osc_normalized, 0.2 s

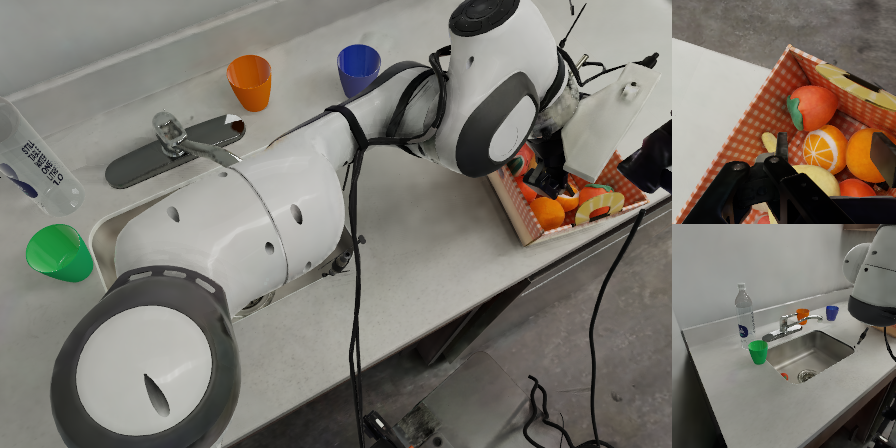R 284 -520 138, -41 -45 -80, -24 89 -38, 64. Camera 197 -2 769, 34 -28 -90, -63 -78 0

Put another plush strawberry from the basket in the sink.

[-0.001, -0.001, -0.002, 0.005, 0.002, -0.005, -0.45]
